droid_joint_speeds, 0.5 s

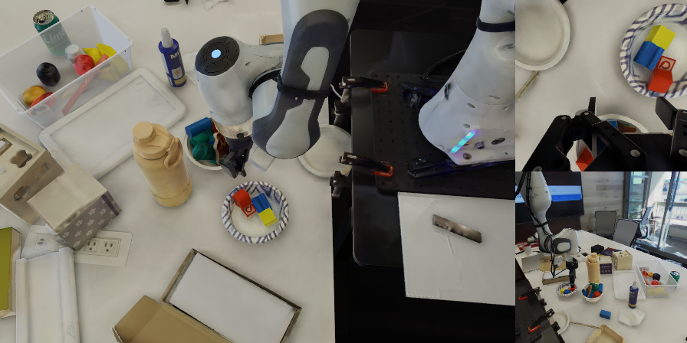R joints 21 30 -9 -142 7 163 37, 407 70 121, -14 -6 -99, 51 85 -13, 74. Camera 364 511 921, 3 -46 -89, -100 -8 0

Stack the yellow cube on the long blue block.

[0.20, 0.19, 0.07, 0.20, 0.20, -0.14, 0.51, 0.15]
